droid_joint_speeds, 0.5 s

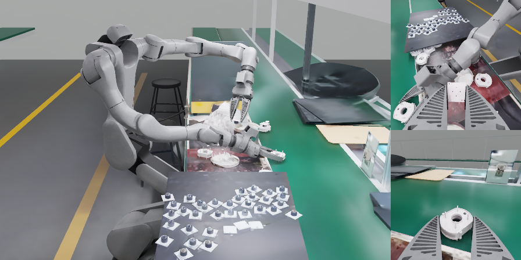R joints -54 0 -54 -63 29 -15 -12, 679 219 9, 76 52 -39, 57 -82 0, 74. L joints 15 76 71 -97 -36 14 -77, 485 201 178, -1 -64 -77, -100 3 0, 40. Camera 963 -1665 818, -32 88 -34, 94 35 0

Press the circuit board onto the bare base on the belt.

[0.00, -0.10, 0.01, -0.18, 0.03, -0.11, 0.05, 0.60, -0.05, -0.02, 0.04, -0.04, 0.00, 0.10, 0.05, 0.76]
